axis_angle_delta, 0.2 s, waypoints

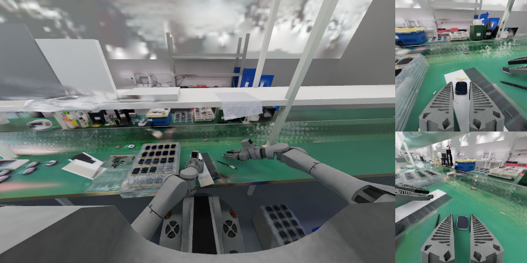R 369 -194 30, 54 66 -53, 78 -63 0, 51. L 320 20 21, 84 -12 -53, -15 -99 -1, 50. Base. Camera -239 23 594, 86 -1 -52, -1 -100 -1

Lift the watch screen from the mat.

right position: 0.3 0.2 -0.2; rotation: -0.25 0.10 -0.96 1.0; gripper: 5.2
left position: -0.1 -0.1 0.0; rotation: -0.63 0.74 -0.24 0.7; gripper: 5.1
base: -0.1 0.0 0.0
